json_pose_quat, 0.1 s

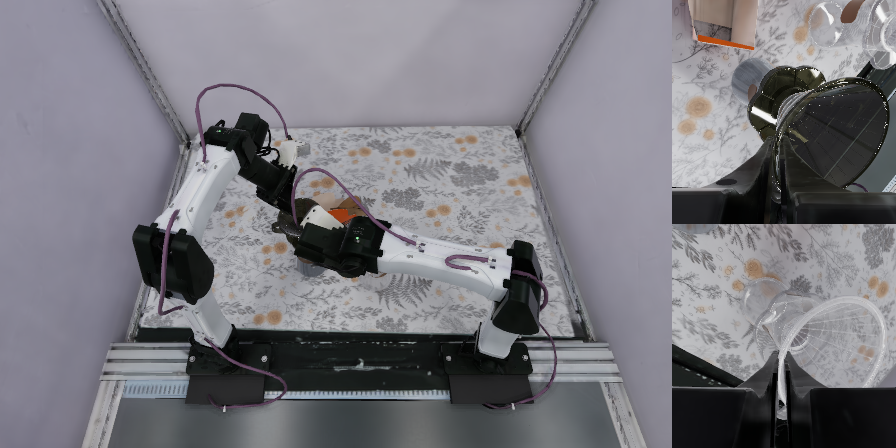R 186 -8 210, 58 4 -82, 63 -65 41, 5. L 306 146 220, 4 -59 -81, -66 -62 42, 4. Camera -162 6 947, 50 4 -86, 1 -100 -4
{"right": {"position": [0.186, -0.008, 0.210], "rotation": [0.107, 0.863, 0.403, 0.284], "gripper": 0.005}, "left": {"position": [0.306, 0.146, 0.220], "rotation": [0.282, 0.893, -0.329, 0.125], "gripper": 0.004}}

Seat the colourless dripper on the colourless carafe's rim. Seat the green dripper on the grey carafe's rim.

{"right": {"position": [0.190, -0.018, 0.227], "rotation": [0.119, 0.860, 0.383, 0.315], "gripper": 0.000}, "left": {"position": [0.298, 0.146, 0.221], "rotation": [0.292, 0.888, -0.334, 0.118], "gripper": 0.000}}
